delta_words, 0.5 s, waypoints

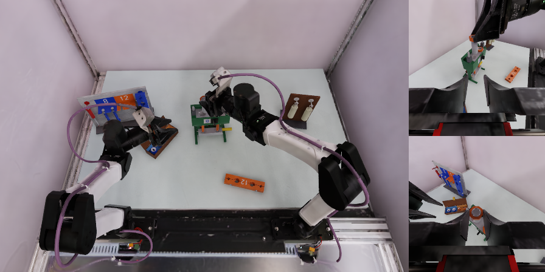R -6 697 560, -71 19 68, 69 0 72, 34. L -125 740 482, 84 0 54, 54 0 -84, 39. Camera 960, -1 86 51, 100 1 0

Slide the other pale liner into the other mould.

R left 8 down 5 tipaway 1 ccw 1 tipleft 2 close 34 L right 0 tipaway 0 close 1
